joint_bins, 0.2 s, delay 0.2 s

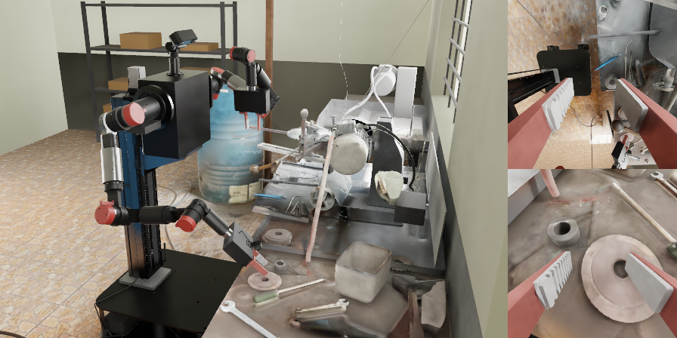R joints 111 -62 -89 -81 45 63 -28, 516 -413 29, 66 22 -72, 34 -94 2, 56. L joints -159 -111 144 -103 -78 141 160, 285 121 343, 0 11 -99, 100 -4 0, 45. Camera 944 -1679 853, -32 88 -34, 94 34 0

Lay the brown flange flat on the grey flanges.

128 128 128 130 129 126 126 206 128 128 128 128 128 128 128 162
